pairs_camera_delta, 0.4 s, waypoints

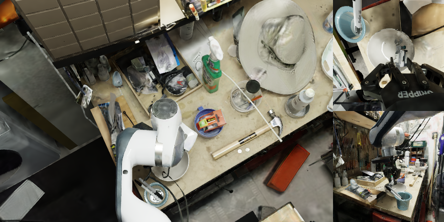R 14 138 1223, 5 43 90, -28 -86 42, 41. Camera 1273, 0 -30 -95

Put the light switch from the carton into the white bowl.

position x=+8 y=+21 z=+19 rotation rx=-1.5 ry=+0.4 rz=+1.2 grip=-39
